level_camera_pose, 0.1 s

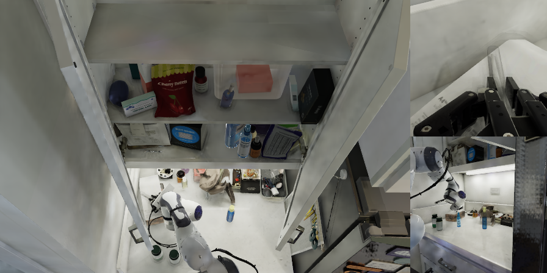R -267 1650 726, -73 53 44, 53 3 85, 18. Camera 1744, 1 83 56, 100 -1 0
R433912432427553544553503585018

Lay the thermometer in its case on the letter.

R433913434428551547554500584000
